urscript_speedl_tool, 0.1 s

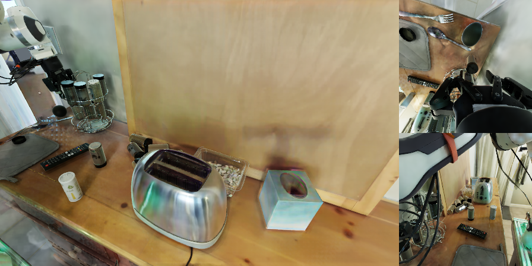R -594 405 855, 25 97 -2, 17 -2 99, 69. Camera 536, 3 57 82, 100 -5 0

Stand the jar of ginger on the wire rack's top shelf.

speedl(in_tool([0.001, 0.005, 0.011, -0.03, -0.04, 0.03]), a=5)
rq_move(52)
